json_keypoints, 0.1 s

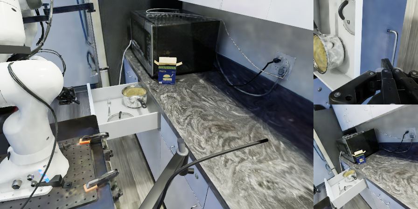R 121 519 -32, 69 -2 -72, -72 0 -69, 1. Camera 180 -556 582, 32 78 -54, 93 -38 0
{"arm": {"points": [38.2, 521.5, 55.0, 128.7, 519.0, -24.5, 113.7, 518.9, -38.8]}}

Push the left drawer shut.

{"arm": {"points": [54.9, 533.1, 3.6, 147.0, 529.1, -74.0, 132.4, 529.0, -88.5]}}
